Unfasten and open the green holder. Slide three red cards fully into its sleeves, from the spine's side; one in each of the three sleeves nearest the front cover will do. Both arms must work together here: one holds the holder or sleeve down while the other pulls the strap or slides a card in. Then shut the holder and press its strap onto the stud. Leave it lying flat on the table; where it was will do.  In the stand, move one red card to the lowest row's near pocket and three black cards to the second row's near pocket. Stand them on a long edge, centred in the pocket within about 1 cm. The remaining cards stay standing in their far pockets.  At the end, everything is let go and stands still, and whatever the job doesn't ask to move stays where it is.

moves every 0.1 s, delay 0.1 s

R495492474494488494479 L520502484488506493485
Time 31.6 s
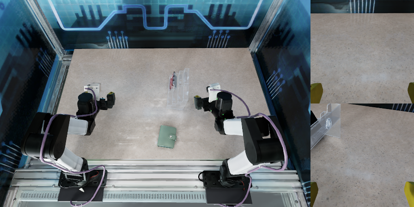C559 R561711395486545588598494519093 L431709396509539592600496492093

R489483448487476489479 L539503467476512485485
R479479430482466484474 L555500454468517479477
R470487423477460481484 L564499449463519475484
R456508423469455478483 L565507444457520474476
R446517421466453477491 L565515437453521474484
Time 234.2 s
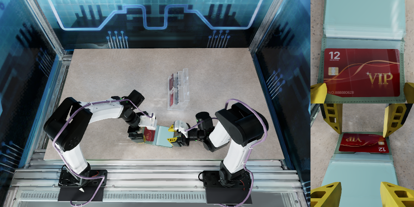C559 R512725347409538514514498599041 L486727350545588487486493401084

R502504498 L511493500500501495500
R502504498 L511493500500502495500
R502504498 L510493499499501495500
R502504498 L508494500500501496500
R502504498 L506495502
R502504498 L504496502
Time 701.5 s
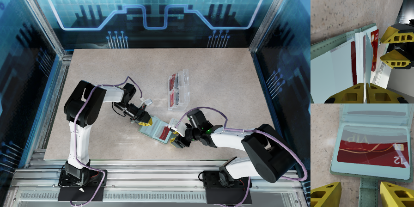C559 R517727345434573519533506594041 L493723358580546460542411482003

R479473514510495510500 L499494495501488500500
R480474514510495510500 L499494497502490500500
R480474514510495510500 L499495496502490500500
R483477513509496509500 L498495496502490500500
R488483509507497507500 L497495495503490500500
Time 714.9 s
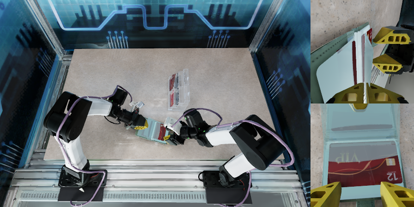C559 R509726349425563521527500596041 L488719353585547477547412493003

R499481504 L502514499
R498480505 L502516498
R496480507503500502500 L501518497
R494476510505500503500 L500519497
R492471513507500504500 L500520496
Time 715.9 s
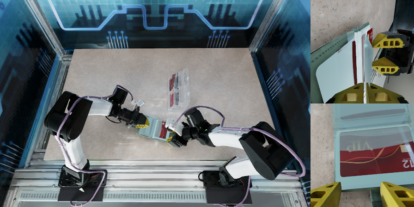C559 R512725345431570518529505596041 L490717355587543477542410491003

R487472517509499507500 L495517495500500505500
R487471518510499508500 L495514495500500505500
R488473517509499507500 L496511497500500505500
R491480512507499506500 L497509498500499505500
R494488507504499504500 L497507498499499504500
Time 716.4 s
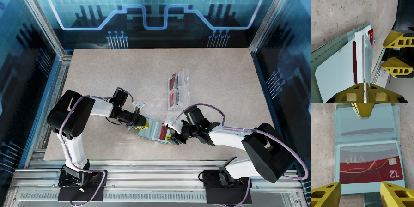C559 R511721348429568520528502596041 L490721354587544477542410490003

R496494503502499503500 L497505498499499503500
R496495502502500503500 L498503499
R497495502 L499502499
R498497502
hold
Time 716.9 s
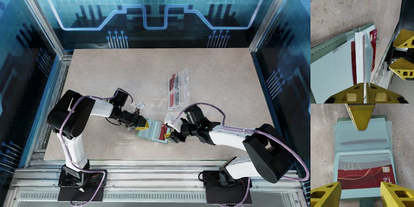C559 R510719349427565521528499596041 L489722354586546478545411489003

hold
R501502498
R501502498
R501503498
R502503498
R502503498
R502503499
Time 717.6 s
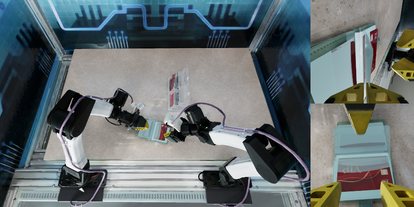C559 R509718349426564522528499596041 L489722354586546478545411489003

R502502498
R502502498
R501502498
R502503498
R502503498
R502503499
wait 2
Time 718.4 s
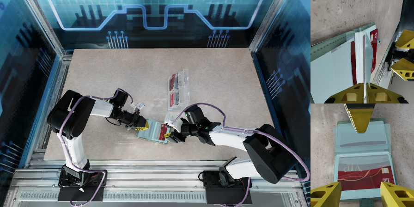C559 R510718349426564522528499596041 L489722354586546478545411490003

hold
R500507500
R499513500500499501500
R498517500501499502500
R497518501501499503500
R497511503501500503500
R496506505502500503500
R496504505502500503500
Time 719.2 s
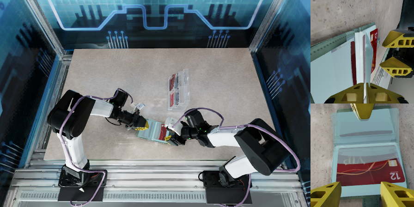C559 R510724348426564521528500596041 L489722354586546478545411490003

R498507503
R499509502
R499509502
R499509502
R500509502
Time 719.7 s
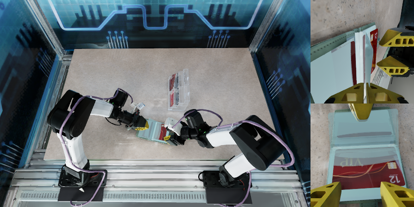C559 R509726348425562522527499596041 L489722354586546478545411490003

R500510501
R501510501
R503510500
R503510499498501498500
R504510499497501498500
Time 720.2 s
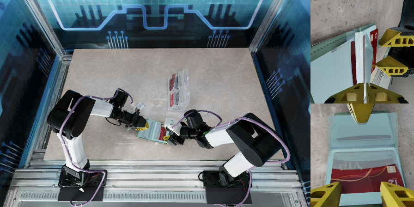C559 R508726349423560523527498596041 L489722354586547478546412490003

R504510499497501498500
R504510499497501498500
R504509499497501497500
R504509498498501497500
R504508499498501497500
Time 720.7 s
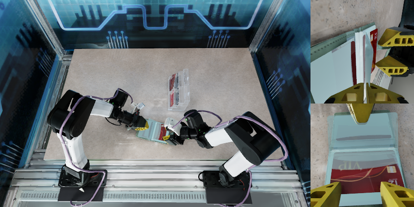C559 R508726349423559522527499596041 L489723354585547478546412490003

R504508499498501497500
R504507498498501497500
R504507498498501497500
R504507498498501497500
R504507498498501497500
R504507498498501497500
R504507498498501497500
R504507498498501496500
R504507498498501496500
R504507498498501497500
R504507498498501497500
R504507498498501497500
R504507498498501497500 L500498500500500501500
R504507498498501497500 L501498500500500503500
R504507498498501497500 L501497500501500504500
R504507498498501497500 L501496500501500506500
R504507498498501497500 L501496500502500508500
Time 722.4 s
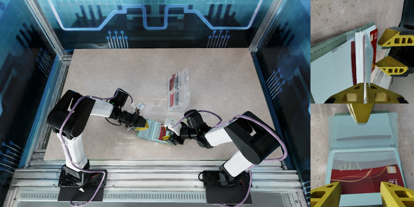C559 R508726349422559522526499596041 L489723354585547478546412490003

R504507498498501497500 L501496500502500509500
R504507498498501497500 L501496500502500509500
R504507498498501497500 L501496500502500509500
R504507498498501497500 L501495500502500509500
R504507498498501497500 L501495500502500510500
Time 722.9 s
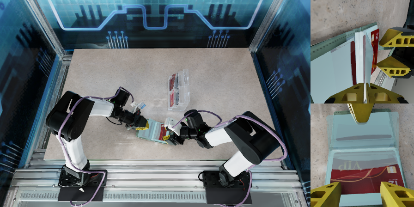C559 R508726349422559522527499596041 L489722354582552478551415489003

R504507498498501497500 L501495500503500510500
R504507498498501497500 L501495500503499510500
R504507498498501497500 L501495500503499509500
R504507498498501497500 L500495501503499509500
R504507498498501497500 L500495501502500509500
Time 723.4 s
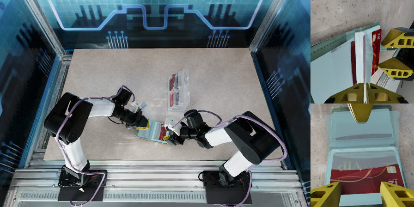C559 R508726349422559522527499596041 L490722354578559479557419487003

R504507498498501497500 L501495501503500510500
R504507498498501497500 L500495501503500510500
R504507498498501497500 L500494501503500510500
R504507498498501497500 L500494501503500510500
R504507498499501497500 L500494501503499510500
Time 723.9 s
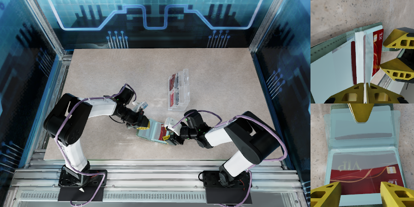C559 R508726349422559522527499596041 L490721354574564480563424486003

R504507498499501497500 L499494501503499508500
R504507498499501497500 L499495501503499506500
R504507498499501497500 L499495502503499505500
R504507498499501497500 L499495502502500504500
R504507498499501497500 L499495502502500504500
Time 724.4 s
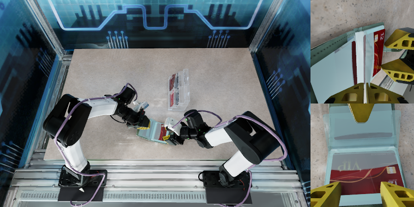C559 R508726349422559522527499596041 L490721353571568480566426485003

R504507498498501497500 L498495502502500504500
R504507498499501497500 L498497502502499502500
R504507498498501496500 L498498502
R505507498498501496500 L499500502
R505507498499501496500 L499501503
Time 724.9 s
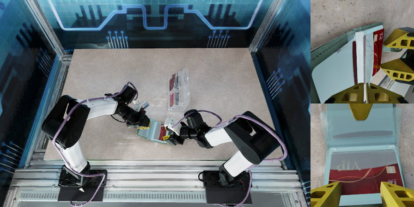C559 R508726349422559522527499596041 L490720353569570481568429485003

R505507498499501496500 L499501503
R504507498499501496500 L499501502
R505507499499501496500 L499501502
R505507499499501496500 L499501502
R505507499499501496500 L499501502
R504507498499501496500 L499501502
R504507498499501496500
R505507499499501496500
R505507499499501496500 L500502500
R505507499499501496500 L500503500
R505507498499501496500 L500503500
R505507499499501496500 L501504501
R505507499499501496500 L501504501
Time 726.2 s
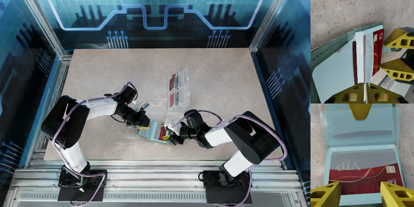C559 R508726349422559522527499596041 L490719353569570481568429485003

R505507498499501496500 L501504501
R504507498499501496500 L501504501
R504507498499501496500 L501504501
R505507499499501496500 L501504501
R505507499499501497500 L501504501
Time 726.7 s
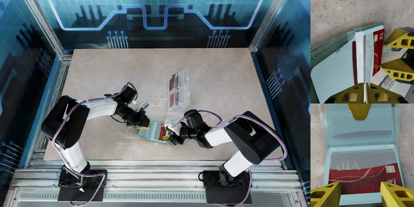C559 R508726349422559522527499596041 L490720353569570481568429485003

R505506499499501497500 L501503501
R504506498499501497500 L501503501
R504506498499501497500 L501503501
R504506498499501497500 L501503501
R505506499499501497500 L501503501
R505506499499501497500 L501502501
R504506498499501497500 L501502501
R504506498499500497500 L501502501
R504506498499500497500 L501502501
R504506498499501497500 L501501501
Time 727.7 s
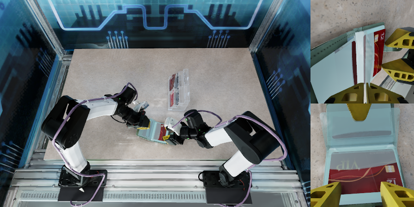C559 R508726349422559522527499596041 L490720353569570482569429485003

R504506498499500497500
R504506498499500497500
R504506498499500497500
R504505498499500497500
R505508497498501496500 L499500501499501497500
R507511495497501495500 L498501502499500494500
R509513494497502495500 L497501502498501491500
R510515494496502494500 L497500500497501488500
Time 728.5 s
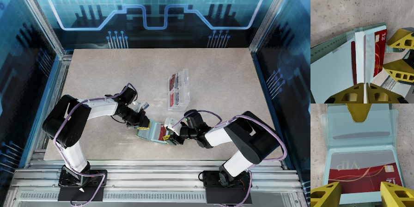C559 R508727350423559522527499596041 L490721353570569481568428485003

R510515493496502494500 L498500500498501490500
R512517492495502493500 L497500500498501490500
R513520491495503492500 L497500500498501490500
R514520490495503492500 L497499500498501491500
R513520491495503492500 L497500500498501490500
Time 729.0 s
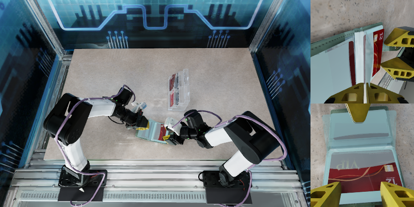C559 R508727350423559523528499596041 L489722353576561480560421487003

R514520491495503492500 L497500500497501489500
R514520491494503492500 L497499500498501491500
R514520491494503492500 L498499500498501494500
R514520491494503492500 L498498500499500496500
R514520491494503492500 L498498500499500497500
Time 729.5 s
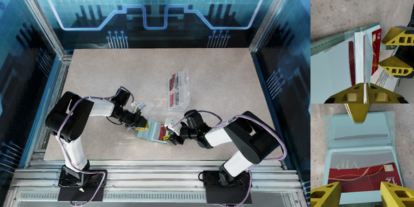C559 R508727350423559523528499596041 L489723354581555478554417488003

R514520491494502492500 L498498500499500497500
R513520490494502492500 L498498500499500497500
R513520490494502492500 L499498499
R513520490494502492500 L499498499
R513520490494502492500 L499498499
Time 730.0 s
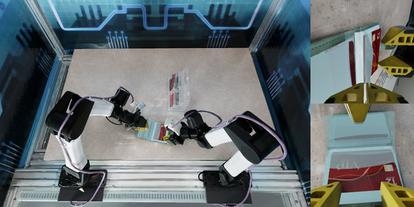C559 R508727350423559523528499596041 L489723354582553478552416488003

R513520490494502492500 L499498499
R513520490494502492500 L499498499
R513520490494502492500 L499498499
R513520490494502492500 L499498499
R513520490494502492500 L499498499
R513520490494502492500
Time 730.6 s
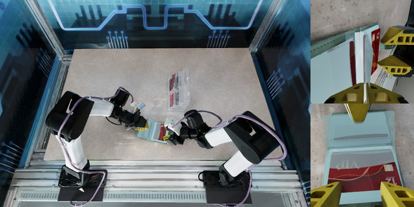C559 R508727350423559523528499596041 L489722354582553478552415489003

R513520490494502492500
R513520490494502492500
R513521490494502492500
R513520490494502492500
R513520490494502492500
R513520490494502492500
R513520490494502492500
R514522489494502492500
R516525488494502492500
R518528487494502492500
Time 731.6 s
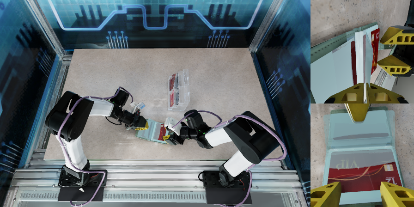C559 R508726350423559523528499596041 L489722354582552478551415489003

R520531486494502492500
R522534484493502491500
R523534485493503490500
R524535485493503489500
R525538484492503488500
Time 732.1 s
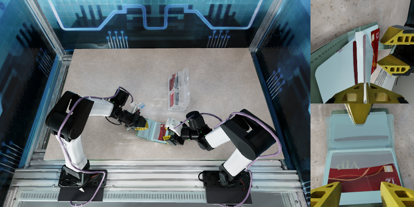C559 R508726350419554524527497596041 L489722354582552478551415489003

R526539484492503487500
R526540483491504485500
R527541483490504484500
R528542482490504483500
R528543482489504483500
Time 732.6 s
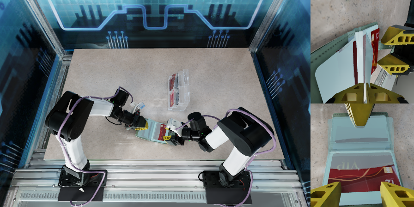C559 R508726350417550525526496596041 L488722354582552478551415489003

R529544482489504483500
R529545481489504482500
R530546481488504482500
R531547481488505481500
R531547480488505481500
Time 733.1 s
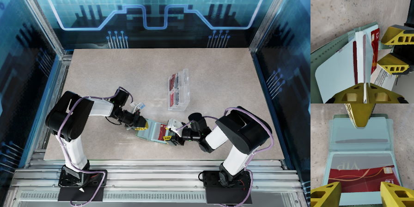C559 R508726350416548525526495596041 L488722354582552478551415489003

R531547480488505480500
R532548480487505480500
R532549480487505480500
R533550479487505480500
R533551479487505480500
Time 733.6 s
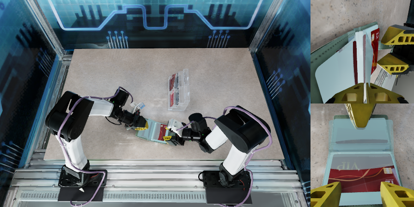C559 R508726350416547525526494596041 L488722354582552478551415489003

R534552479487505479500
R534552478486505479500
R535553478486505478500
R535554478485505478500
R535555477485506478500
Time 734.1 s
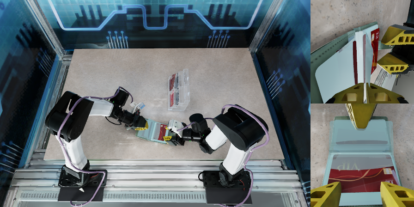C559 R508726350415545525525493597041 L488722354582552478551415489003

R536555477485506477500
R536556477485506477500
R537557477484506477500
R537557477484506477500
R537558476484506476500
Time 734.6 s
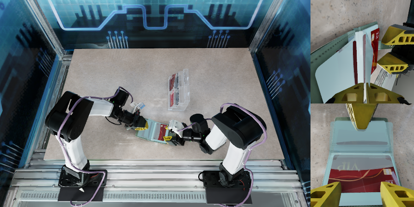C559 R508726350414544525525493597041 L488722354582553478551415489003

R538558476484507476500
R538559476484507476500
R538559476483507475500
R538560476483507475500
R539560476483507475500
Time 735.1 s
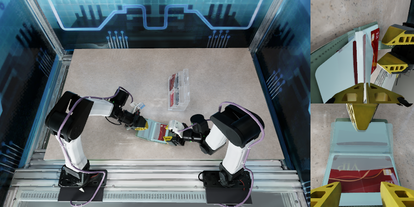C559 R508726350413542526525492597041 L488722354582553478551415489003

R539561475483507475500
R539561475482507475500
R540561475482507474500
R540562475482507474500
R540562475481507474500
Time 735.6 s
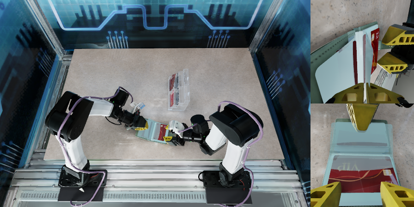C559 R508726350413542526525491597041 L488722354582553478551415489003

R540563475481507474500 L500499502
R540563474481507474500 L499498503
R540563474481507474500 L499497505501499500500
R540563474481507474500 L498496506
R540563474481507473500 L498496507501498499500
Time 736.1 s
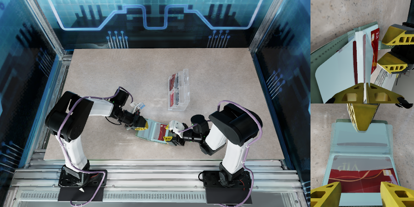C559 R508726350413541526524491597041 L488722354582553478551415489003

R540563475481507473500 L497495509
R540563475481507473500 L497495509
R540563474481507473500 L497495509
R540563474481508473500 L497495509
R540563474481508473500 L497495509
R541563475481508473500 L497495509
R541563475481508473500 L497495509
R540563475481508473500 L497495509
R540563474481508473500 L497495509
R541563475481508473500 L497495509
R541563475481508473500 L497495508
R540563475481508473500 L498495509
R540563474481508473500 L498495509
R540563474481508473500 L497496508501498498500
R541563475481508473500 L497497508501498496500
R541563475481508473500 L496497508500498495500
R540563474481508473500 L495499507499498494500
R540563474480508473500 L495500507499499492500
R541564474480508473500 L496502506499499492500
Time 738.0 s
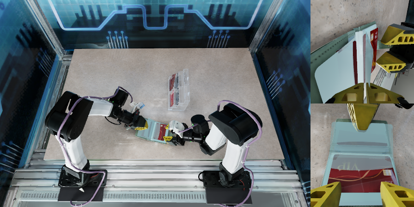C559 R508725350412541526524490597041 L488722354583551478550414489003

R541564473480508473500 L496504506499499492500
R541564473479508473500 L496506506499499491500
R541565473479508473500 L496507506498499491500
R541565473479508473500 L496507505498499491500
R541565473479508473500 L497507505499498492500
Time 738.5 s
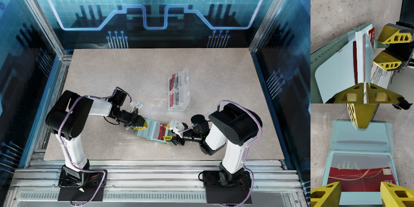C559 R508725350412540527524489596041 L488721354586546477545411490003

R540565472479507473500 L497506505499498494500
R538562472479507474500 L499506505499499495500
R538562472479507474500 L499506505499499496500
R538562472479507474500 L499506505499499496500
R538562472479507474500 L500505505500499497500
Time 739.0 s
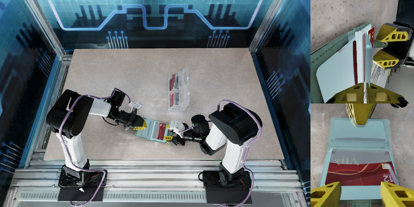C559 R509726350413541527525489596041 L487722354588542478541409492003

R538562472479506474500 L500504504
R538562472479506474500 L500502504
R537562472479506475500 L501502504
R538562472479507475500 L501501504
R537561472479507475500 L501501504
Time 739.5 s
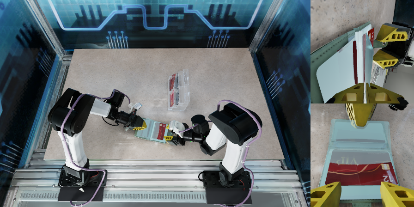C559 R509726350413541528525489596041 L487722355589539477539408492003

R538561471479507475500 L501501503
R538561472479507475500 L501501503
R538561472479507475500 L500502502500500500500
R538562472479507475500 L500503502
R537561471479507475500 L500503501499501498500
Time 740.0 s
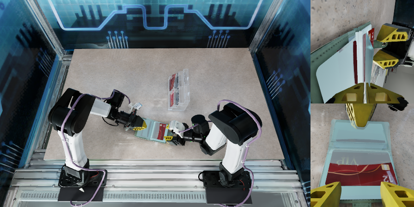C559 R509726351413541528525489596041 L487723355589539477538408493003

R537561471479507475500 L500504500
R538561471479507475500 L500504499499501498500
R538561472479507475500 L500504498499501498500
R537561471479506475500 L500503498
R537561471479506475500 L500502498
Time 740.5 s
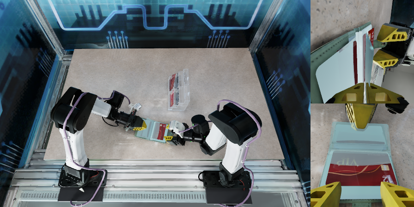C559 R509726351413541528525488596041 L487724355591536477535407493003

R537561471479506475500 L500502498
R537561471479506475500 L500502498
R537561471479506475500 L500502498
R537561471479506475500 L500502498
R537561471479506475500 L500502498
R537561471479506475500 L500502498
R537561471479506475500 L500502498
R537561471479506475500 L500502498
R537561471479506475500 L500502498
R537561471479506475500 L500502498
R537561471479506475500 L500502498
R537561471479506475500 L500501498
R537561471479506475500 L501501498
R537561471479506475500 L500501498
R537561471479506475500 L500501498
R537561471479506475500 L500501498
R537561471479506475500 L500501498
R537561471479506475500 L500501498
R537561471479506475500 L500501498
R537561471479506475500 L500501498
R537561471479506475500 L500501498
R537561471479506475500
R537561471479506475500
R537561471479506475500
R537561471479506475500
R537561471479506475500
R537561471479506475500
R537561471479506475500
R537561471479506475500
R537561471479506475500
R537561471479506475500
R537561471479506475500
R537561471479506475500
R537561471479506475500
R537561471479506475500
R537561471479506475500
R500500500500500500500 L500500500
hold
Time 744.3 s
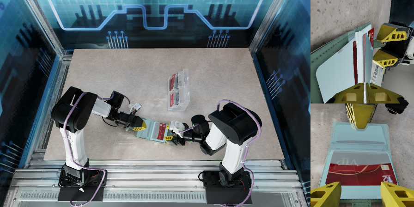C559 R509726351413541528525488596041 L486724355591535477534406493003

R502503499
R503505497497500498500
R503506497497500498500
R503500497497500498500 L500500500500500501500
R503495497497500498500 L500499500501500503500
R503491497497500498500 L500499499501500504500
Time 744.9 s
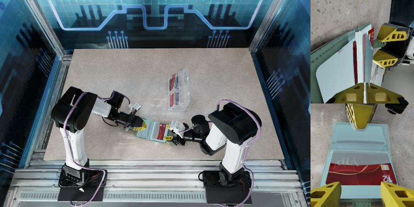C559 R509726350414542528526489596041 L486724355591535477534406493003

R501487497 L500498500501500505500
R497480501503498503500 L500498500502500505500
R494479501501498501500 L500498500503500506500
R491477502499499498500 L500498499503500506500
R488474504497499496500 L500499500503500505500
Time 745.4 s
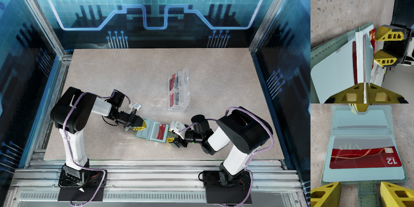C559 R512729348418551527528495596041 L486724355590537476537407494003

R484473506496499495500 L500499500503500504500
R485478504493499494500 L500499500503500503500
R488482501491500493500 L500499500503500502500
R490482502494500497500 L500499500503500502500
R490480503 L500500501
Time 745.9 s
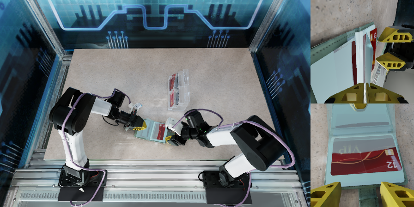C559 R511727348428566521529501596041 L487723355588541476540409493003

R488478505502499505500 L500500501
R486475507504499508500
R485475507504499508500
R485475507504499508500
R486475508505498508500
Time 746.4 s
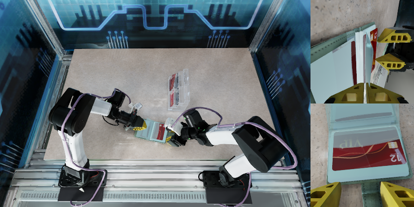C559 R512727347431570519530504595041 L487723355588542476542409492003

R488479508505498507500
R492487504503498505500
R495493501501498504500
R496495501501498503500
R496496502502499503500
